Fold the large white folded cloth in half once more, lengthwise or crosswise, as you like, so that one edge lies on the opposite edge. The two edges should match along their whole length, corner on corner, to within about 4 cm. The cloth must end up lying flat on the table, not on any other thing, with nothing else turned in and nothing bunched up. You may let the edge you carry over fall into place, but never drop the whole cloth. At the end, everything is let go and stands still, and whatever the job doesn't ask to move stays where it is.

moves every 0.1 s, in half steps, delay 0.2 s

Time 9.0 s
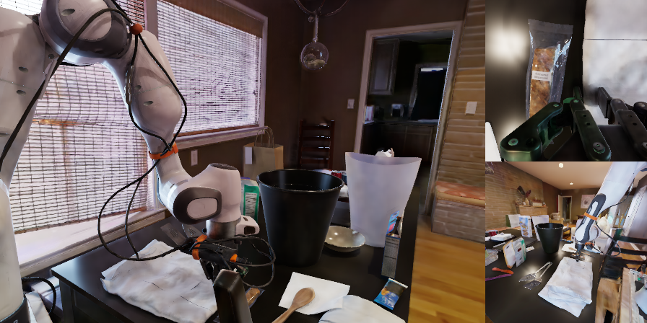C512 R489628417501600500412501547022e429472381

R491506497500502502492
R491506497500502502492
R491504497500502502492
R493504497
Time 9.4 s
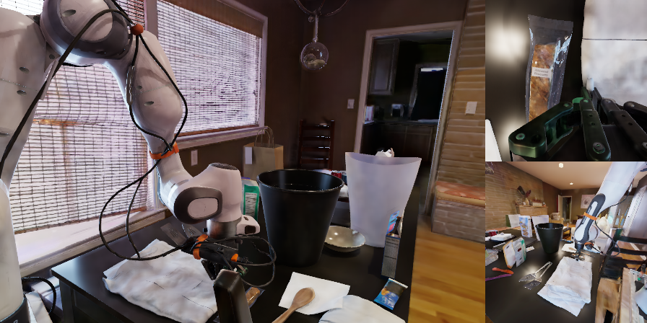C512 R490628417501600500412501547009e429472382

R493504497
R494502499
R494502499
R494486499
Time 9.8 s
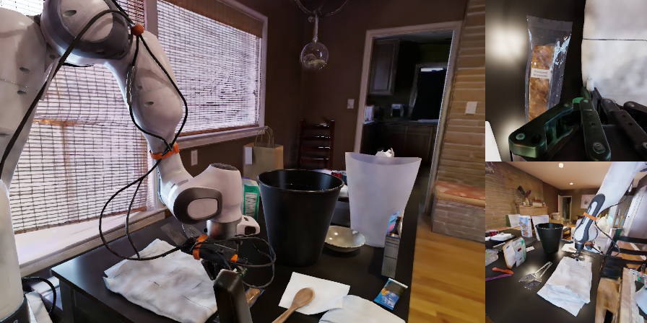C512 R490628417500600500412500548009e429472381

R494468499
R494434499
R494398499
R496402499
R497416496
R497440492
R496460488
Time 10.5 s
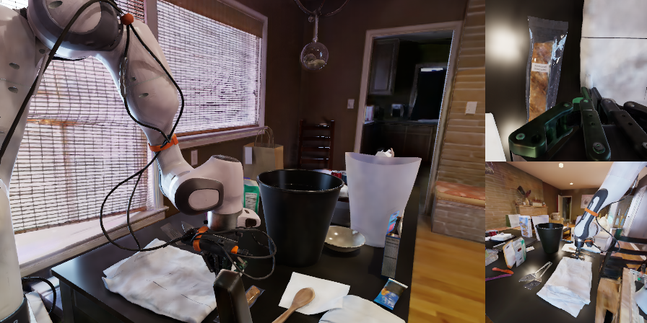C512 R489622418499600501412498548008e426470379

R498468486
R498470488
R499472492
R499476496
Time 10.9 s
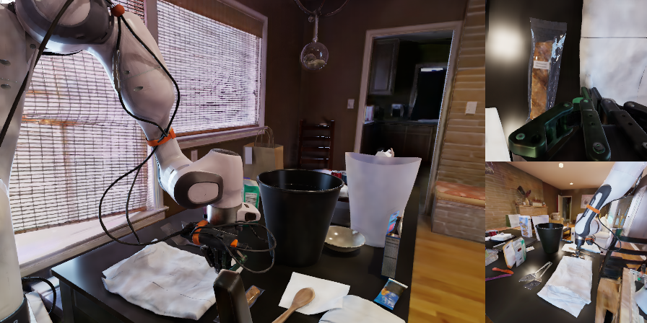C512 R489619418499600501412499547008e423468376

R498484498
R500494500
hold
R502506500
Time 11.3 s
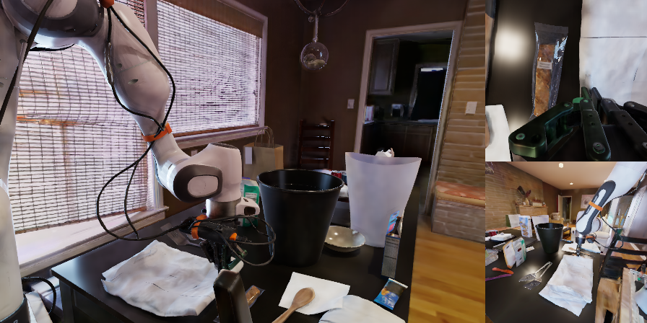C512 R489615417500600500412500548008e421466375

R502506500
R502506502
R502506502
R502506502
R502506502
R502506502
R504504501
R505504503
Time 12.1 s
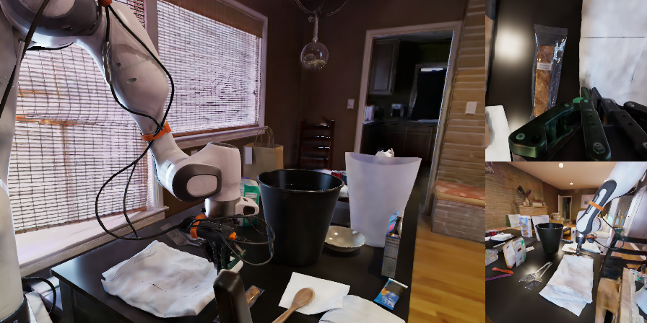C512 R489615417500600500412500548008e420466374

R505502503
R507500503
R507500505
R507500505
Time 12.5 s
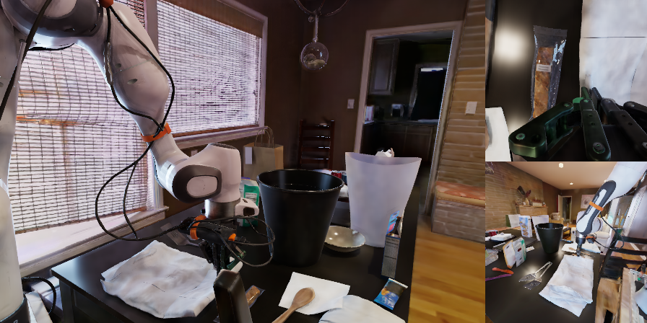C512 R488616417499600500412500548008e420466375

R505500503
R505500503
hold
hold
hold
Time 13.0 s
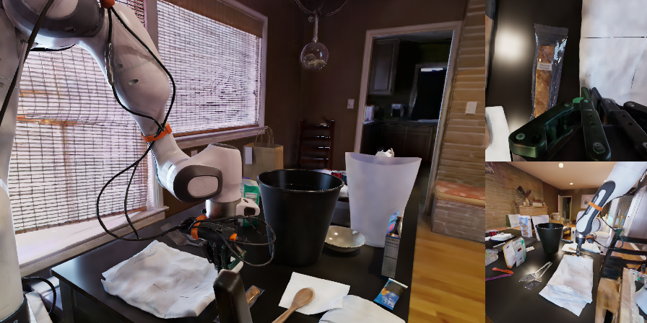C512 R489616417500600500412500548008e421466375

hold
R485456508
R468414517
R442378529
R418352535
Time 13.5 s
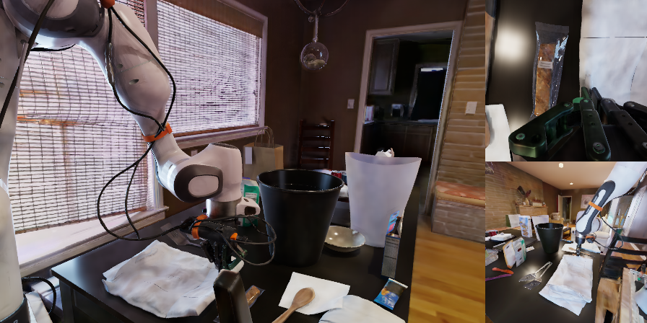C512 R489615418500600500412500547008e419466374

R426380521
R410392520
R394404518
R386420521496502499492
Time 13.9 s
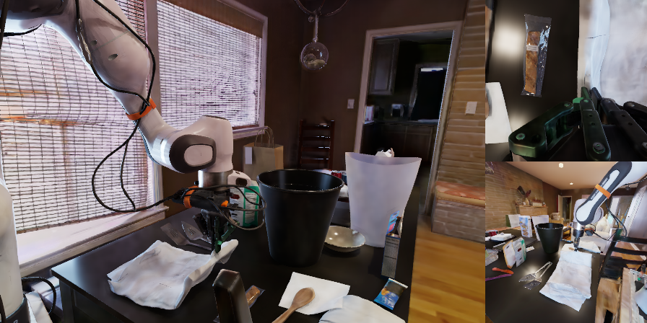C512 R483598425501600501412500547008e409461367

R386430523493500495492
R392440521493500493492
R416458507493502495492
R418470506493502493492
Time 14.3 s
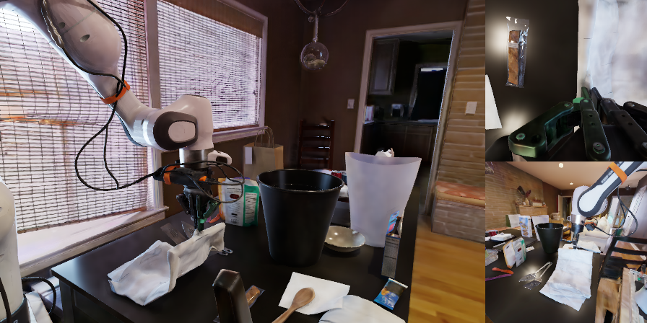C512 R470587432503600500411502546008e399459359

R418476508491502491492
R407478514490502489492
R420482508491502491492
R420488508491502491492
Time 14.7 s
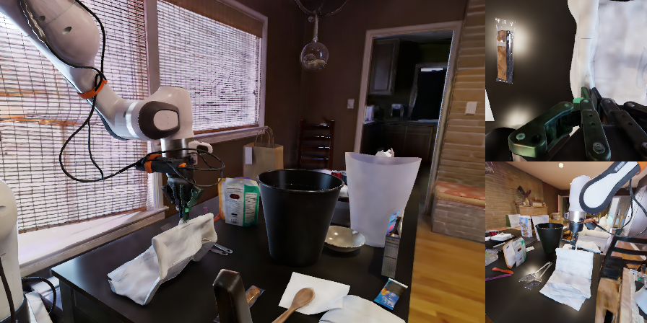C512 R460582438507600498412507546008e393459356

R421494510490504489492
R413498515490504487492
R428500507491504491492
R428508507490502489492
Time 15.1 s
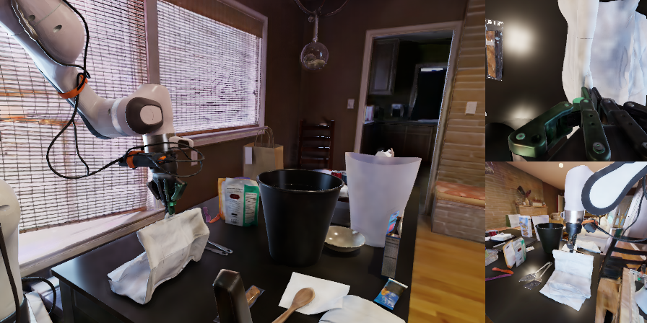C512 R449581443512599495412513546008e389459355

R430516509490502489492
R423524514488504488492
R435522510489504492492
R437532512488504490492
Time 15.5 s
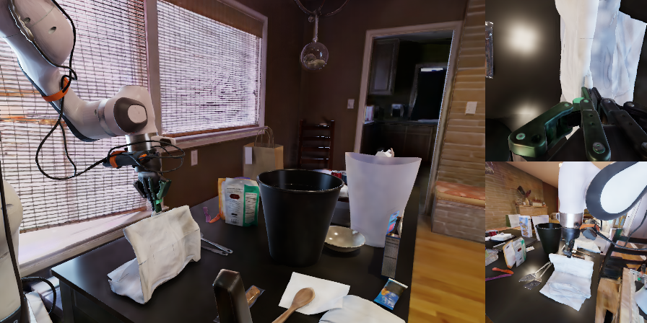C512 R438582448518598493413519546008e387459356

R440536517488504490492
R435544524488504488492
R445536523489502492492
R447544524489502492492
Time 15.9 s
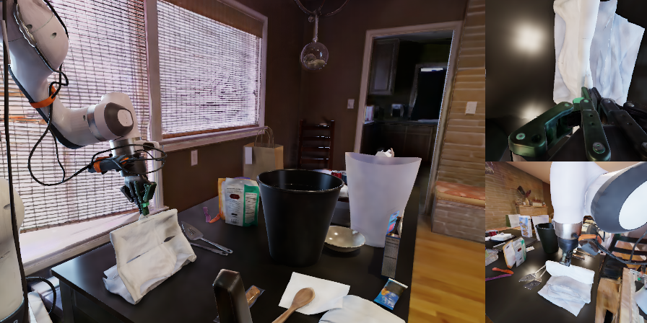C512 R428586452523597490414525545008e388459360

R449550524488504490492
R445558527488504488492
R454548519489504492492
R456556519489504492492
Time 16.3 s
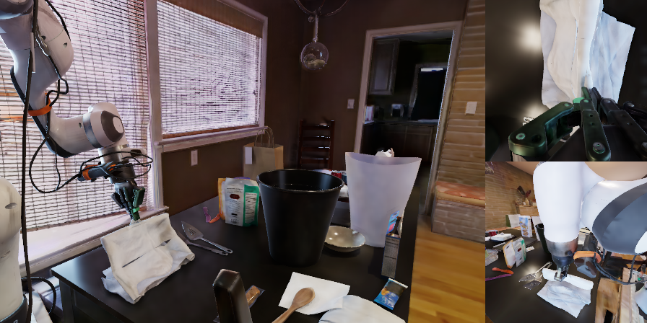C512 R419593456528595488416531544008e391460368

R460562518488504490492
R461568520488504488492
R464560516488504490492
R472558512489504492492
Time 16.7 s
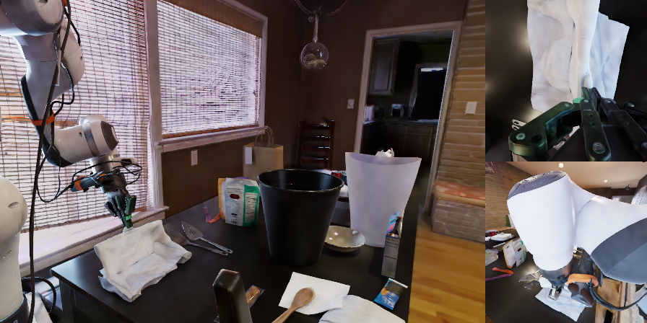C512 R412601460532594486417535544008e396462379

R483550507491504493492
R490544503491504493492
R496538499493504493492
R500530498493502493492
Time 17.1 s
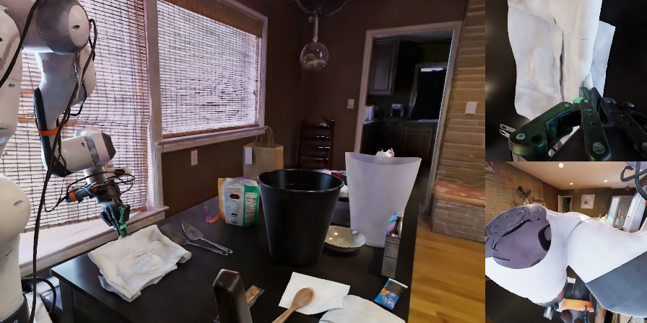C512 R407609463534592484418538543008e401466388

R501524496493502493492
R503520493493502493492
R505518493495502493492
R505516493495502493492
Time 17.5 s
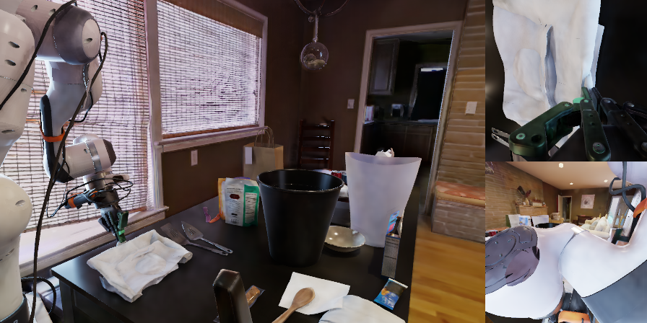C512 R405615464535592483419539543008e403470394

R505516493495502495492
R505510493495502495492
R507506493495502495492
R507502493495502495492
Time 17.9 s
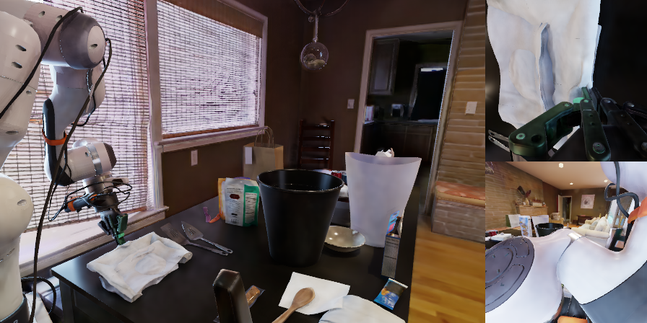C512 R404618464535592482419540543008e404471397

R507498493495500495492
R507498493495500495492
R509496491495500495492
R507496491497500494492
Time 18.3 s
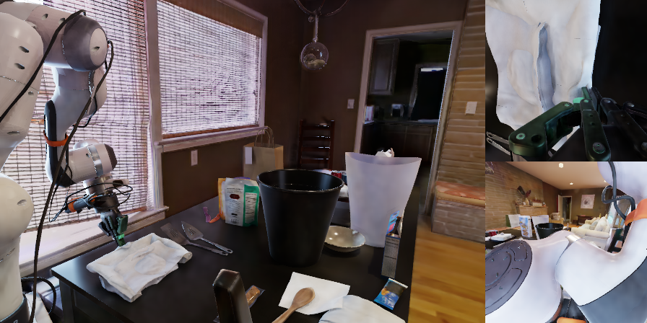C512 R404619465535592481419540543008e404472398

R507498493
R505498495
R504498497
hold
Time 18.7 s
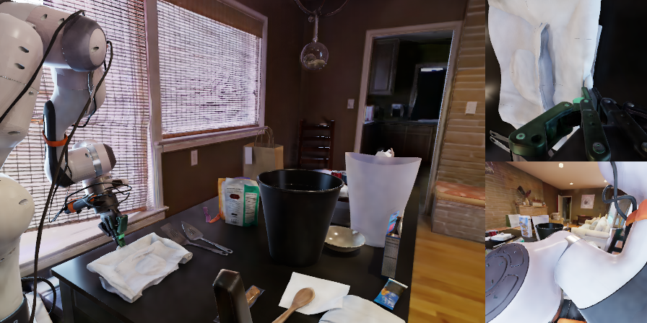C512 R405619464537591480420542542008e404472398

hold
hold
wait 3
R500498500500500500519
R500498500500500500519
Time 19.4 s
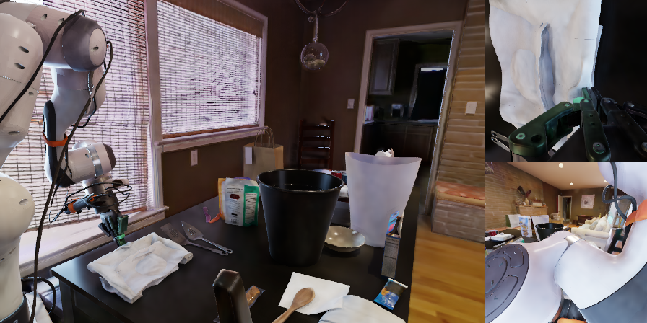C512 R405619464537591480420542543008e404472398

R500498500500500500519
R500498500500500500510
hold
hold
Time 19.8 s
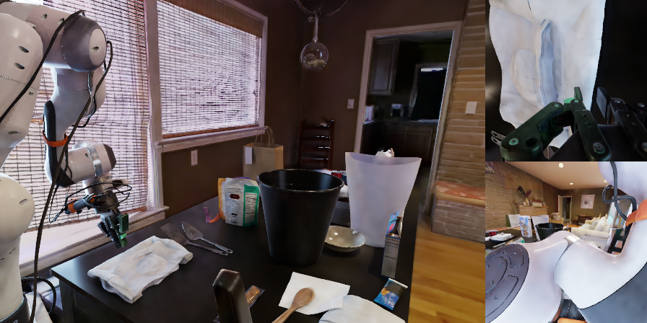C512 R405619464537591480420542543026e404472398

hold
hold
hold
hold
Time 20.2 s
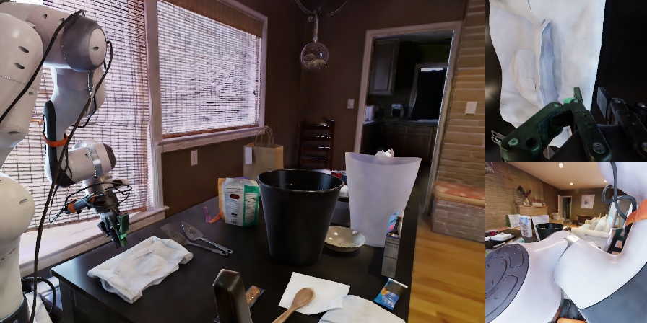C512 R405619464537591480420542543027e404472398

hold
R486460504503500506524
R475420508506500511524
R474396502512500524536
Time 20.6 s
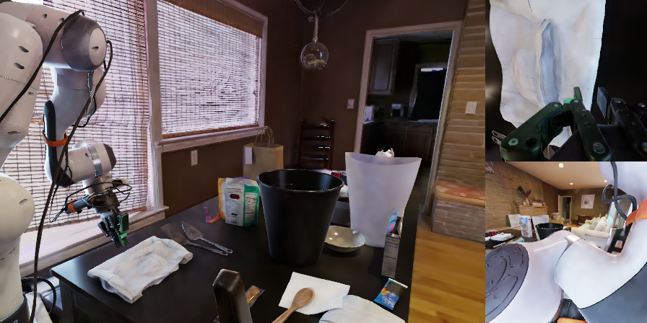C512 R405618464537591480420542543028e403471397

R485386492517498534527
R501394480522498539529
R514408470525498543520
R517420467527498542522
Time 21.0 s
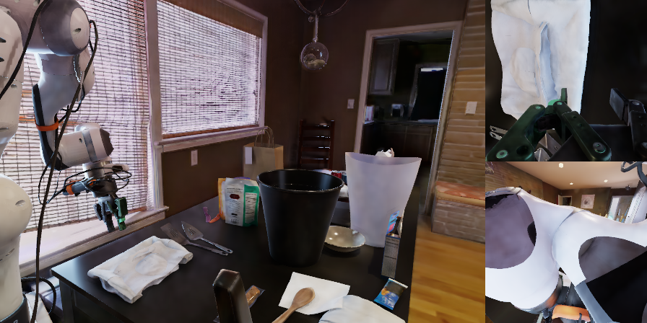C512 R401605467526595484416531546062e399466387

R518426469528498540513
R517450477524498527512
R516472483518498513500
R511494490511498504500
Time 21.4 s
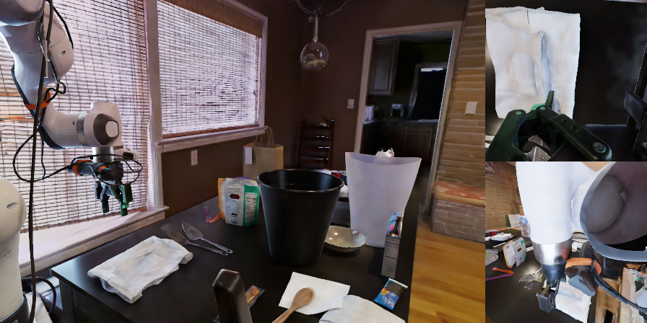C512 R401593464504600494412507548087e391460370

R505506495507498503500
R502508500507500503500
R503508504507500505500
R504506501
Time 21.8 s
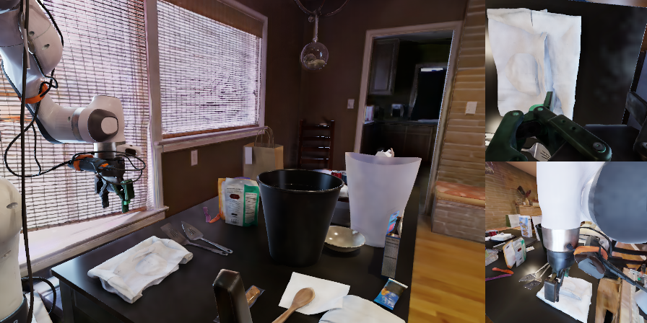C512 R403590462502600497412503547089e387459364

R506502501
R506500501
R504498501
hold
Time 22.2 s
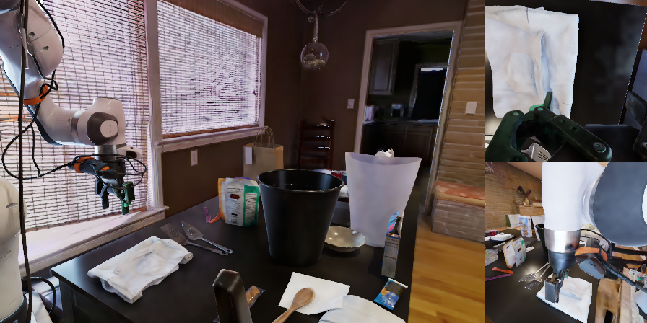C512 R402591462500600500412500547089e387459364

hold
hold
hold
hold
